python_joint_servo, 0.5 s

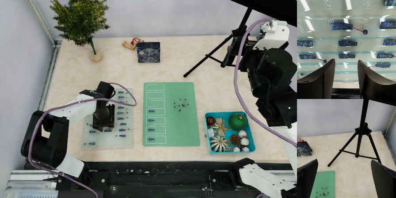R joints 21 56 78 -28 24 4, 315 -265 424, 99 -7 -11, -8 -100 -4, 86. L joints -19 88 48 -43 -3 -21, 220 225 28, 12 0 -99, 4 -100 0, 40. Camera -155 16 959, 49 2 -87, 0 -100 -2
right.servo_j([0.358, 0.981, 1.363, -0.481, 0.424, 0.075])
right.gripper.move(0.086)
left.servo_j([-0.332, 1.536, 0.836, -0.743, -0.052, -0.368])
left.gripper.move(0.040)

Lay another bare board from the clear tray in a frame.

left.servo_j([-0.332, 1.561, 0.810, -0.690, -0.053, -0.370])
left.gripper.move(0.039)
